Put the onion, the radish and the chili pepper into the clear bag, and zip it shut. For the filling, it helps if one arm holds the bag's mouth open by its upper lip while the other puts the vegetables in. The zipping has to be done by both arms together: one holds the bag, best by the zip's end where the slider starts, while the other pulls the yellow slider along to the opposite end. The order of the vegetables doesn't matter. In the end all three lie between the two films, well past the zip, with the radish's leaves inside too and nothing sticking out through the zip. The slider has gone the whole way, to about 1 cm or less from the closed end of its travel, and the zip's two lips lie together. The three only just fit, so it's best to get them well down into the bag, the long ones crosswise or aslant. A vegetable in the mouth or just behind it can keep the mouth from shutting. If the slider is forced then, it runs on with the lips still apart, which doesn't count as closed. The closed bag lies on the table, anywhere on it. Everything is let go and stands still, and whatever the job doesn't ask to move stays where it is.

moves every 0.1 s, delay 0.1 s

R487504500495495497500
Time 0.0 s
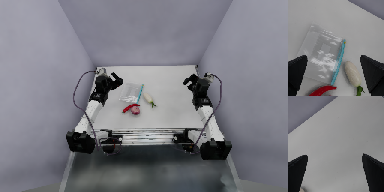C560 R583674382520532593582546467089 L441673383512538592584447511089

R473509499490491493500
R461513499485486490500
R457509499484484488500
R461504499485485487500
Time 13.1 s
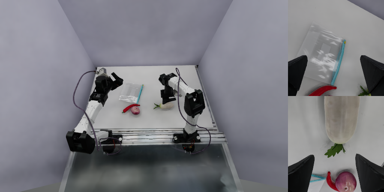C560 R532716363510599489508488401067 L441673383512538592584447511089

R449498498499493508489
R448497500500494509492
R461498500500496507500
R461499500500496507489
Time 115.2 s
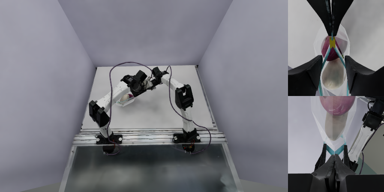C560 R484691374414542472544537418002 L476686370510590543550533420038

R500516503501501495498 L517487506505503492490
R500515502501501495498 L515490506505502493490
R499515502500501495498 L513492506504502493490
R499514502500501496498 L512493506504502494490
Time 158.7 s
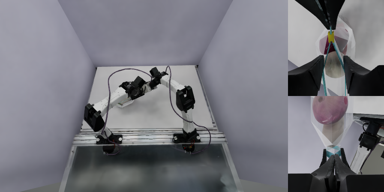C560 R483697374422561484546537419002 L473691369508586551542543420034

R505502501 L498501502501499501523
R505502501 L499502501500500500518
R505502502 L504507496497502499500
R505502503 L504508496496502498500
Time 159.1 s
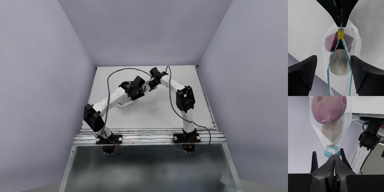C560 R483697374422561483546536419002 L471689370505584554543547423057

R505502503 L504508496496502498500
R505502502 L504508496496502499500
R504502502 L504498492497502498500
R504502502 L503489487497503497500
R504502503 L499481484498504495500
R503501503 L496474482500505493500
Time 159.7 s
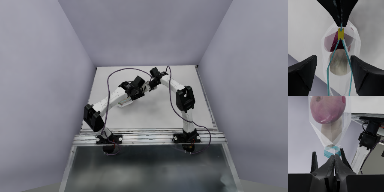C560 R483697373423561483546535419002 L471689370506584554543547423057

R503501504 L486473482502506491489
R502501504 L479479484503507491489
R501500504 L478491488502507492492
R493496502503500503498 L503505491499509491500
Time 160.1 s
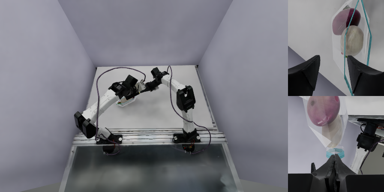C560 R486698374425563483546533418002 L461678366509580559546549426046

R491495500503499503498 L519513495497512490492
R491495501503500503498 L525515498496513489492
R492495500502499503498 L524512498497512487494
R493496499 L525506499499512485500
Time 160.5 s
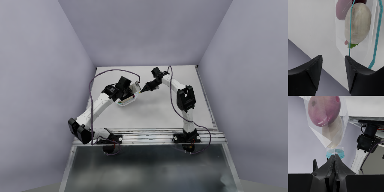C560 R486698375424564484546535418002 L454679364508580560545550426039

R494496498 L527504500500513484500
R496496497 L528505500500513485500
R497496496 L528506501500513485500
R498497496 L531506502499512486500
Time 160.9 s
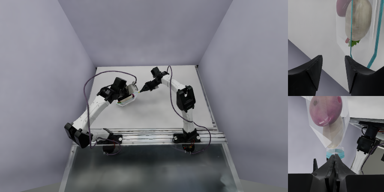C560 R485698375424563486546537419002 L450678362512578561546550426039

R498497497 L533506503499512487500
R499497497 L536506504498511487500
R499497497 L536507503498511488500
R500497498 L535507503498510488500
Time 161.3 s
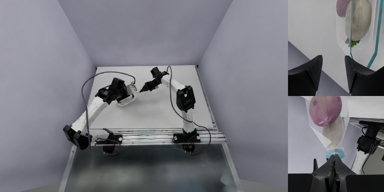C560 R485698375424563485546536419002 L449678362514578561545550426039

R500497498 L535507503498510488500
R500498498 L533507503498509489500
R500498498 L528505503498508491500
R500498498 L523505501498507493500
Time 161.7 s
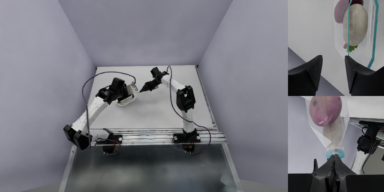C560 R485698375424563485546536419002 L452679363520577561545548425039

R500498498 L517504499498505494500
R500498498 L510502498498503496500
R500498499 L504500498
R500498499 L501500498
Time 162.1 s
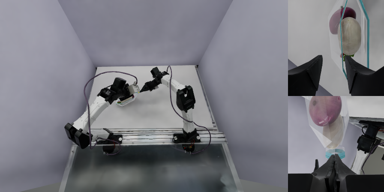C560 R485698375424563485546536419002 L457680364527576559543545422039

hold
hold
L498499499
L498499500
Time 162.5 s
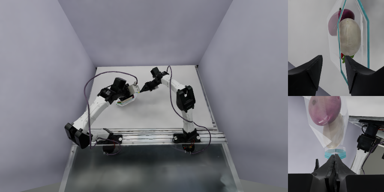C560 R485698375424563484546535419002 L458680363528576558543544421039

hold
L498499500
L498499499
L498499499
L498499500
L498499500
L499498500
L499498501
